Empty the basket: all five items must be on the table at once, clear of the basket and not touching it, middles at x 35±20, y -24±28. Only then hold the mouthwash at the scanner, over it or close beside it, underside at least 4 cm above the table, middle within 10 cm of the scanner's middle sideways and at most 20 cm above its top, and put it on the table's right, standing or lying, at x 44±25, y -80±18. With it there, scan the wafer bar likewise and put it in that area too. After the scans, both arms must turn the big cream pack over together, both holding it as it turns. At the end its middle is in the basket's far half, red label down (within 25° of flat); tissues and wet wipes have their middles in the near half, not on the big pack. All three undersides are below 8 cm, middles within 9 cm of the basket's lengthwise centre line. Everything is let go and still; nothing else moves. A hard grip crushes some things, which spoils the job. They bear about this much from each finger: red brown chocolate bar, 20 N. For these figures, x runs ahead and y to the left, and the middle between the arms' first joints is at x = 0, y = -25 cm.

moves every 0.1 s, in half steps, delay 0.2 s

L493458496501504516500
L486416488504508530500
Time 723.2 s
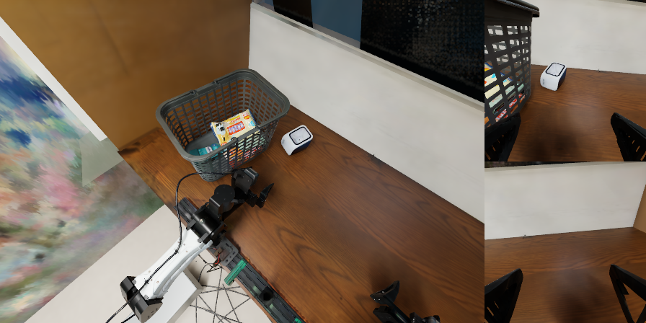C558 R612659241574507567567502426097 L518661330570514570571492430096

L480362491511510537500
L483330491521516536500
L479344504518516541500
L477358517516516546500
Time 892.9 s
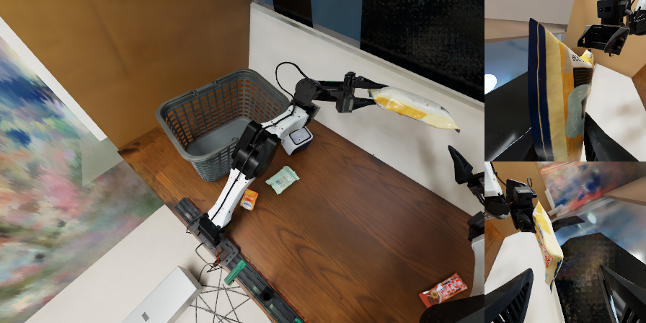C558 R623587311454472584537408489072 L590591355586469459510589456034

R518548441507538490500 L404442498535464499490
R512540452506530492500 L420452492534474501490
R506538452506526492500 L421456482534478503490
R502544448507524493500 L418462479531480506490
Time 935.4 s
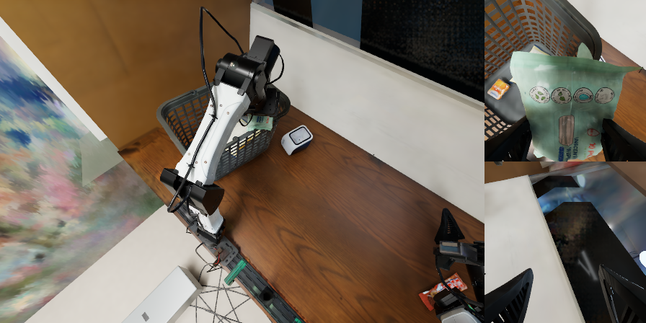C558 R624612284491470595523407473072 L511613363521584550598485484066

L444510537494478494500
L430518545493472496500
L454518536493480496500
L456532535490482496500
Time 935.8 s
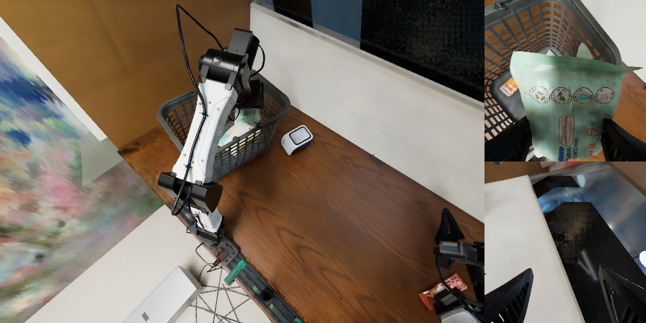C558 R624612284491470595523407473072 L500612367516583553598482498066

L450544537487480496500
L436554543483474497500
L456556535483482497500
L461574529477484497500
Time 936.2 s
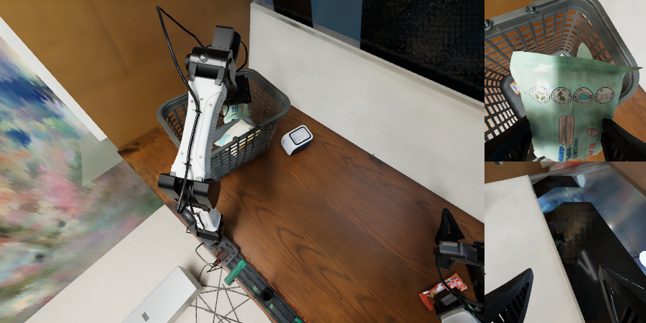C558 R624612284491470595523407473072 L491613371511584554597480511066

L460584525475482497500
L450596523472476497500
L464580521477484497500
L470586512475484497500
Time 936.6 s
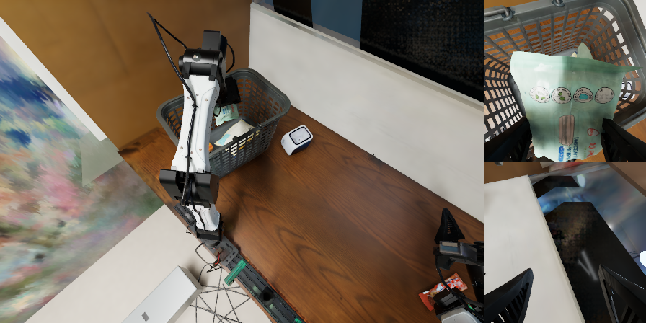C558 R624612284491470595523407473072 L483621373506588548595481523066

L470594507475484497500
L465608504469480497500
L472590502475484497500
L477590500475484497500
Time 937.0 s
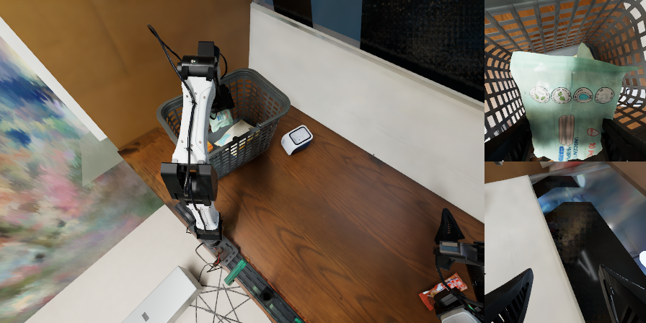C558 R624612284491470595523407473072 L478631373503592538593483534066

L479600493473484498500
L476614487468482498500
L480594488473486498500
L485594487475486497500
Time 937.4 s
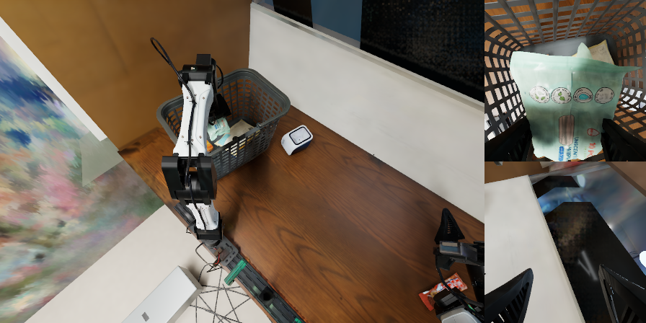C558 R624612284491470595523407473072 L475642372502596529589486542066

L486600483473486498500
L486614474470484498500
L488594481475488500500
L489596477475488500500
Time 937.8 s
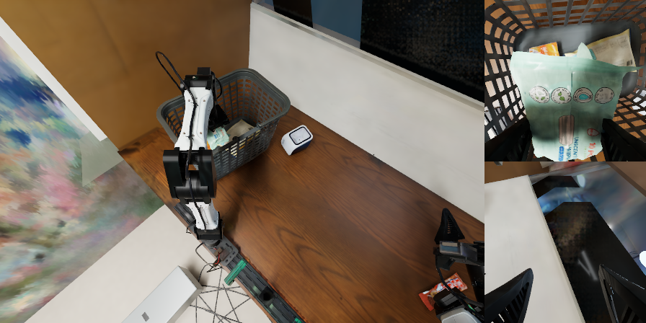C558 R624612284491470595523407473072 L474653370501598520586489549066

L489602477476488501500
L489616469473488501500
L491596473476490501500
L492594472476492501500
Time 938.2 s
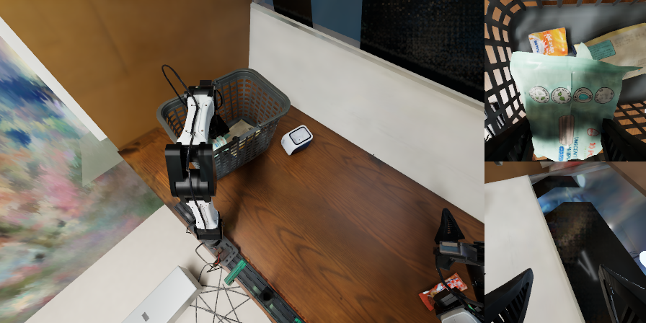C558 R624612284491470595523407473072 L474665367502599512584492554066

L492600474479492501500
L492610469477492502500
L493590467479494501500
L493578473483496503500
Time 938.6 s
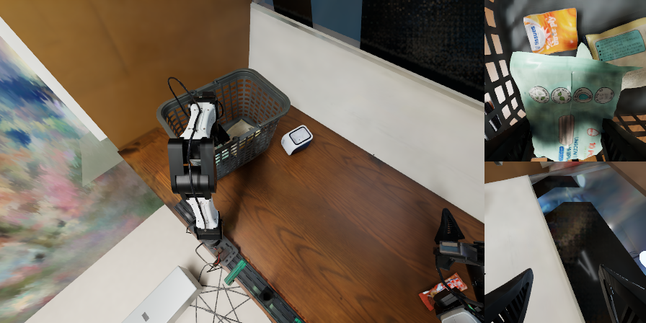C558 R624612284491470595523407473072 L474676365502600506582495557066

L493572484489498503500
L493576481487498501500
L495574477486498503500
L493564476486498503500
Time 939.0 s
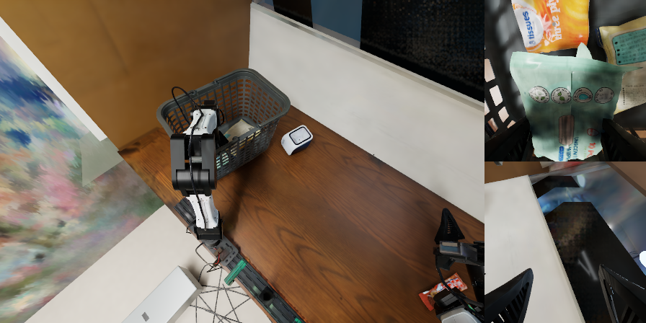C558 R624612284491470595523407473073 L474684365502600505581496558066

L493556479487498501500
L495554480487500501500
L495552480487500501500
L493554479487500501500
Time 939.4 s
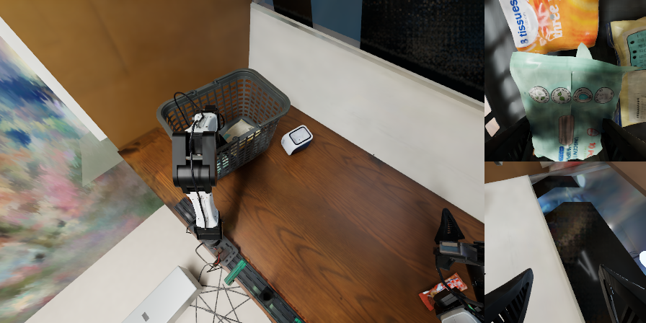C558 R624612284491470595523407473073 L473688365502600504581496558066

L493552479487500501500
L493548479487500501500
L495542477487500501524
L495538477489500503524
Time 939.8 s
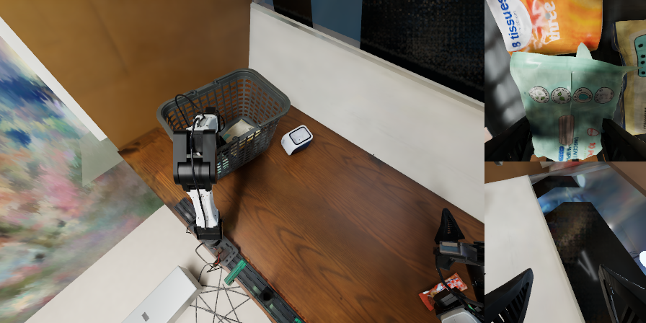C558 R624612284491470595523407473073 L473691366502600504581496558066

L493538476489500503512
L493538476489500503500
L493536476487500501500
L495528480489500503500
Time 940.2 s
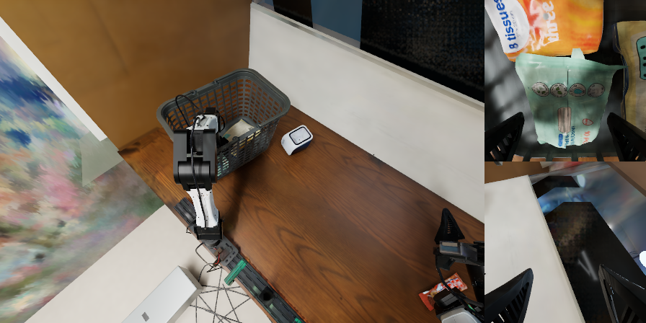C558 R624612284491470595523407473073 L473692365502600503581497558088

L495516489494500503500
L494506494
L496502499
hold
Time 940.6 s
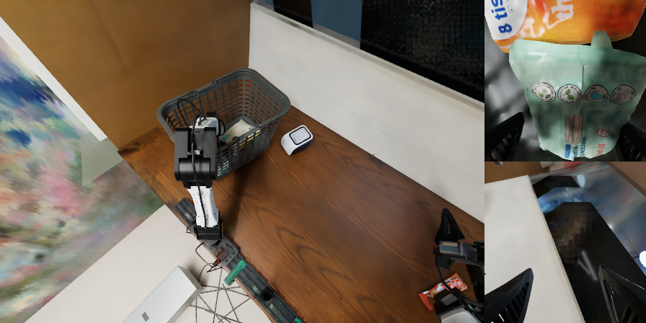C558 R624612284491470595523407473073 L473696363501600499581500558088

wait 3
L501480507
L500460514
L500426520
L501398530508500500500
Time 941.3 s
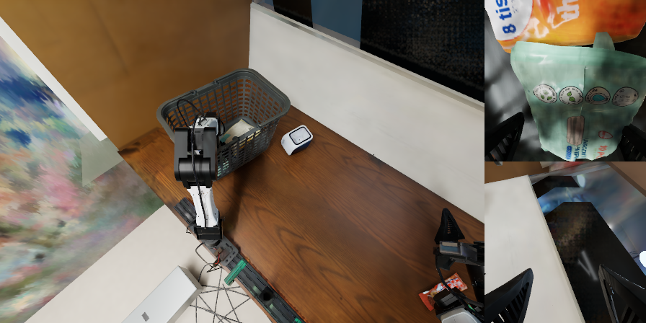C558 R624612284491470595523407473073 L473695361500600496581502559088

L506380535517500500500
L513366543525502500500
L519352548535504499500
L522348548542504498500
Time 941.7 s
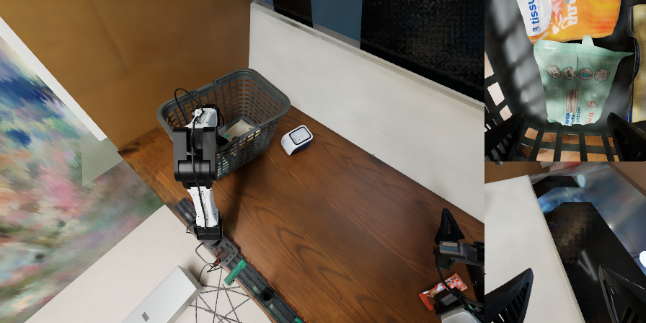C558 R624612284491470595523407473073 L473682363500600494581503559088

L526348544547506499500
L528346540548506498500
L528342537551506498500
L528340534555506497500
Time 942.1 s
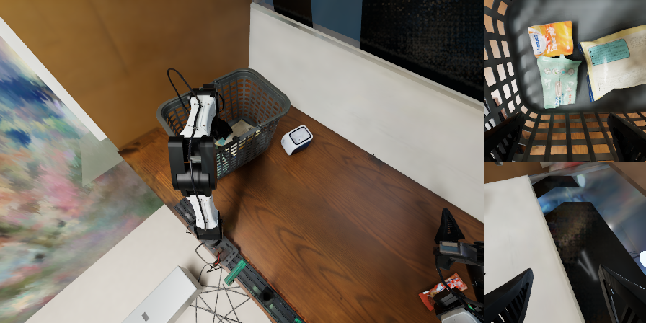C558 R624612284491470595523407473073 L474662370500599513582492556088

L529338530555506497500
L528336529558508497500
L526334527559508495500
L526334524559508495500
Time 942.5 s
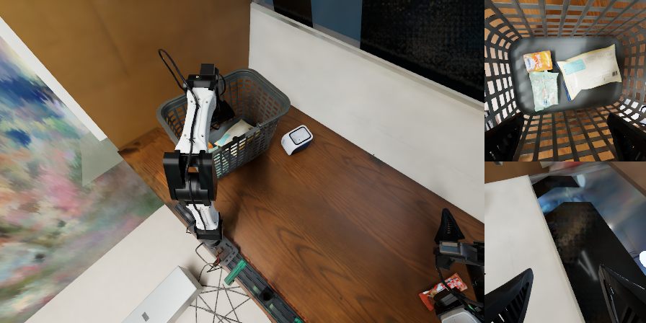C558 R624612284491470595523407473073 L477642376501593537584479550088

L524374513544508496500
L520418500528506498500
L516452493516504499500
L514460495513504499500
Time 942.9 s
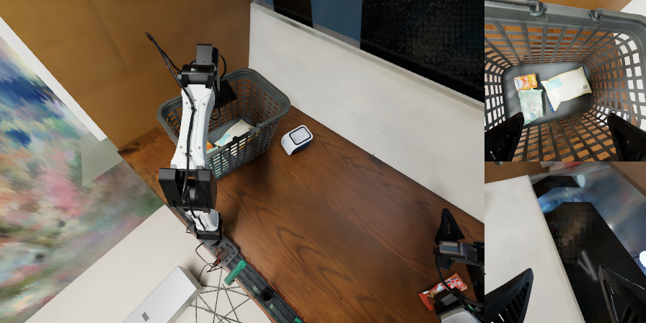C558 R624612284491470595523407473073 L479626379502583555584469544088

L514460495513504499500
L513460496511504497500
L510460496511504497500
L506468494510502499500
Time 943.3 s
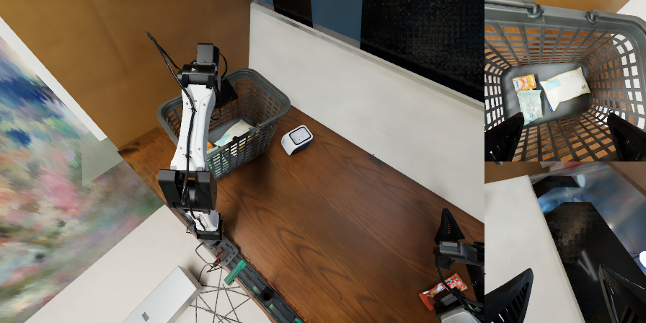C558 R624612284491470595523407473073 L480625379503582556585468542088

L506486494
L504498499
L501504501
L501504501
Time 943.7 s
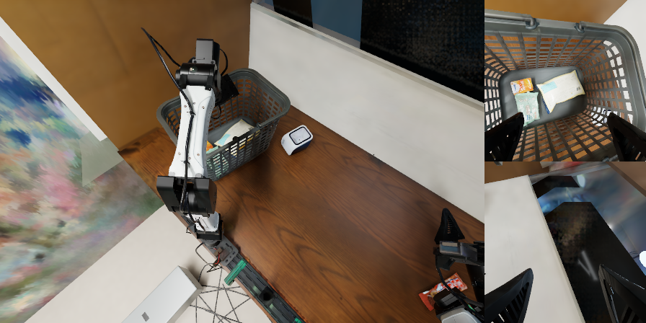C558 R624612284491470595523407473073 L480620378504580561585466540088

L501504501
L501504501
L501504501
L501504501
L501504501
L501504501
L501504501
L500504503
L500504503
L500504503
L499504501
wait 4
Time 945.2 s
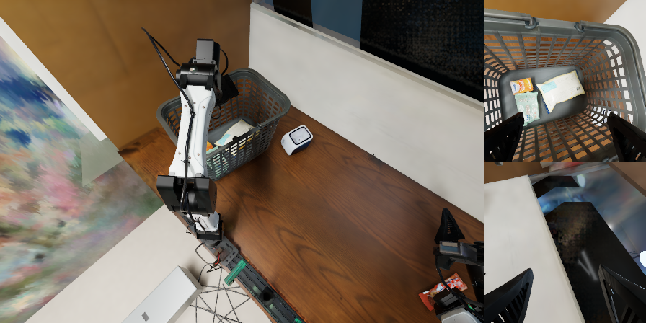C558 R624612284491470595523407473073 L480621379504580560585466540088

hold
hold
hold
hold
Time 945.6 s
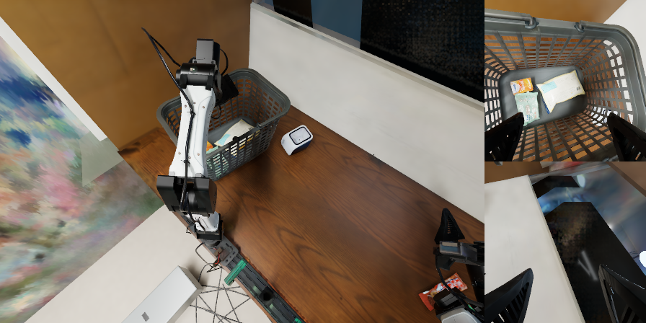C558 R624612284491470595523407473073 L480621379504580560585466540088

done
